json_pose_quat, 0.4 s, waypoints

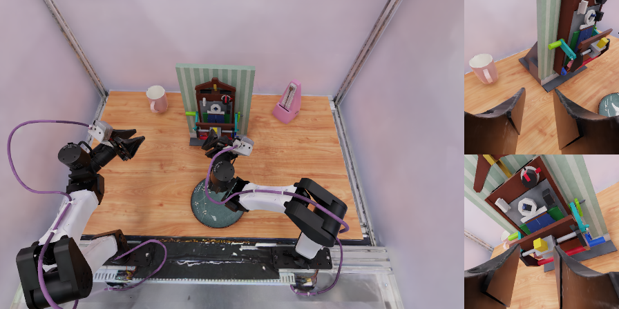R 342 -15 250, 99 -8 10, -1 -82 -57, 44. L 332 253 255, 80 -60 4, -60 -80 -1, 38. Camera -120 -49 917, 50 -1 -86, 1 -100 2
{"right": {"position": [0.342, -0.015, 0.250], "rotation": [0.192, -0.633, 0.227, -0.715], "gripper": 0.044}, "left": {"position": [0.332, 0.253, 0.255], "rotation": [0.228, 0.656, -0.223, 0.685], "gripper": 0.038}}

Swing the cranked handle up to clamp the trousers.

{"right": {"position": [0.331, -0.019, 0.207], "rotation": [0.301, -0.641, 0.340, -0.619]}, "left": {"rotation": [0.227, 0.655, -0.224, 0.685]}}
